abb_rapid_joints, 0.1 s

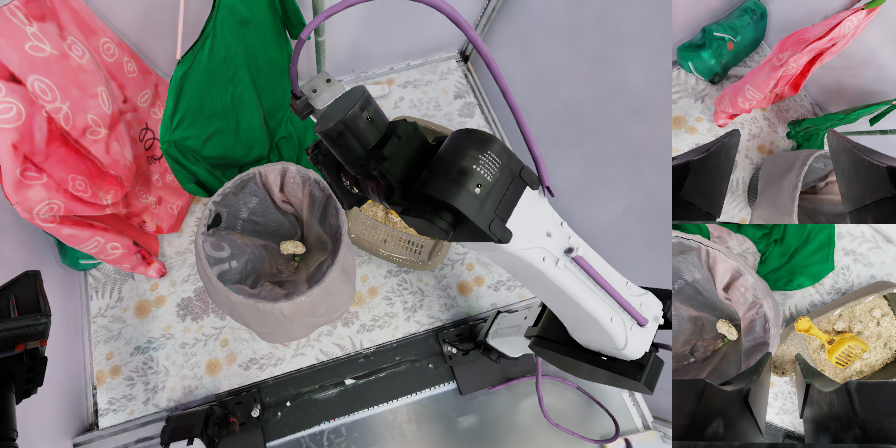R joints 39 101 121 -69 11 10, 335 -62 327, 63 25 -74, 42 -91 4, 23. L joints -5 49 82 -52 -24 -48, 241 334 415, 89 35 -30, 46 -65 61, 87. Camera 144 -1 767, 26 -7 -96, -27 -96 0
T_ROB_R: MoveAbsJ [39.0,101.2,121.0,-69.1,11.5,10.0], vmax, fine, tool0;
T_ROB_R: g_MoveTo 22.7;
T_ROB_L: MoveAbsJ [-5.3,49.5,82.0,-52.0,-24.1,-48.5], vmax, fine, tool0;
T_ROB_L: g_MoveTo 87.4;

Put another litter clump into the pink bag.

T_ROB_R: MoveAbsJ [42.8,101.9,124.6,-66.5,8.1,6.3], vmax, fine, tool0;
T_ROB_R: g_MoveTo 16.4;
